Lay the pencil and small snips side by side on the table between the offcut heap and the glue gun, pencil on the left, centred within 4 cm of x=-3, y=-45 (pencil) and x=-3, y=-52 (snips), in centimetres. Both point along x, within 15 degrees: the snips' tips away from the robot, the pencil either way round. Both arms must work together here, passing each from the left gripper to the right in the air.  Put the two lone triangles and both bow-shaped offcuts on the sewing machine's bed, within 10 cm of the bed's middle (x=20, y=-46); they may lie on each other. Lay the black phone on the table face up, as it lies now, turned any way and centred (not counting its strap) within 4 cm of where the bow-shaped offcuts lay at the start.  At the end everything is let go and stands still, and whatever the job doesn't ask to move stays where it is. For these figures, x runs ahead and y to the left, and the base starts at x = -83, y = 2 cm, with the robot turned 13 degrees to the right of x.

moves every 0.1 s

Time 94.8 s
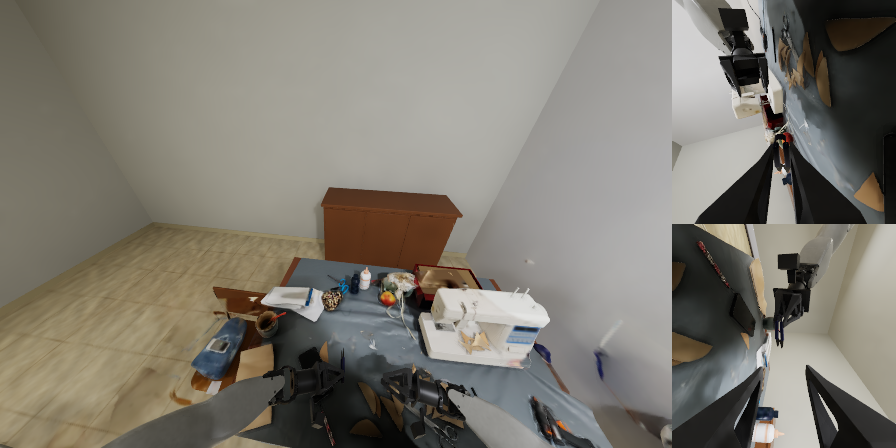C534 R535684305404504526496400500050e636630209 L505688309592531523467594504019e381622233 E500533

R490495502500500505500 L548484476497498475490
R498498501 L541487479498498480490
Re504495505 L528492486498499487490e521519489
Re505495505 L518494491499499491490e515513491
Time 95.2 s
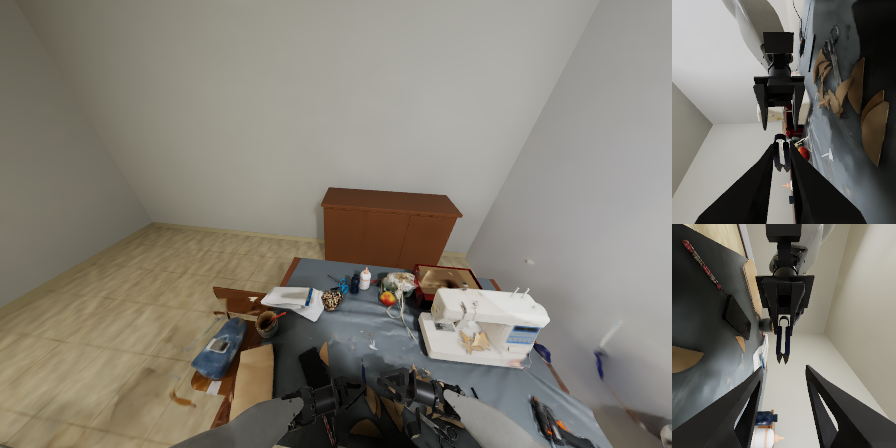C534 R532684305403500525500400500050e635631210 L522683299597502525498600500019e391633228 E500533

R501498501 L508496498500499496490
R501498502 L503497500
L499498502
L499497502
L499498502
L498498502
L499498501
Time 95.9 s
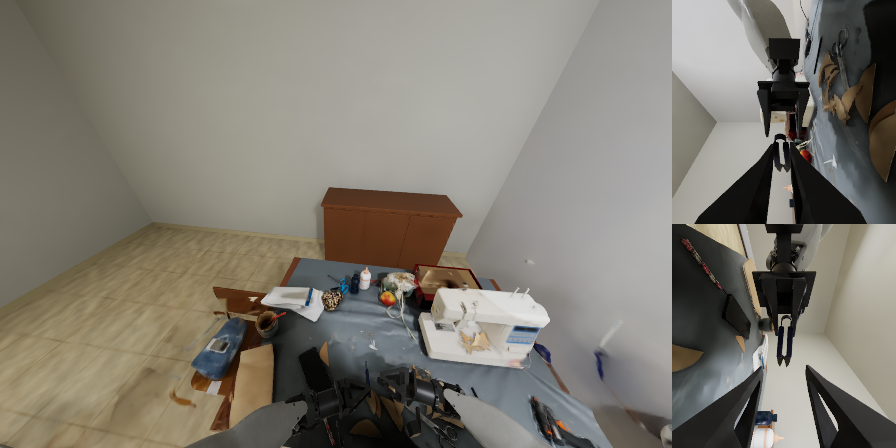C534 R532683305403500526500400500050e635631211 L524683299597500526500600500019e393634227 E500533

L499498501
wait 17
R494498501
R488498502
R478498505
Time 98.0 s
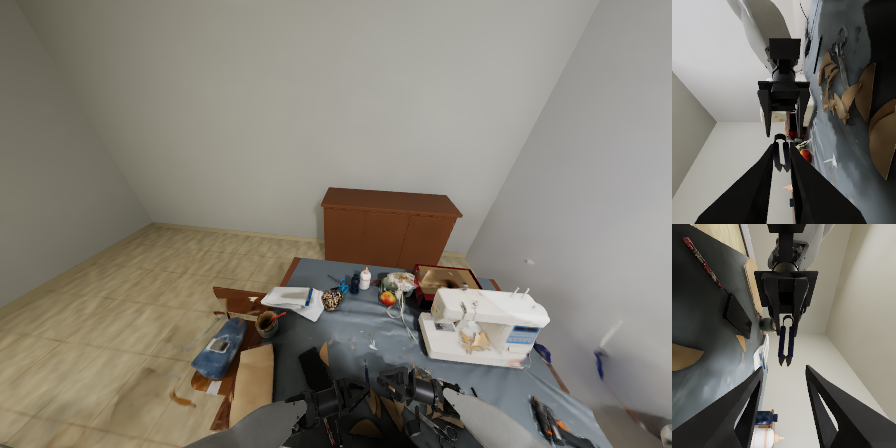C534 R531684306403501526499400500050e635631211 L524683299597500526500600500019e393634227 E500533

R471497507
R472496506
R479495504
R490497503
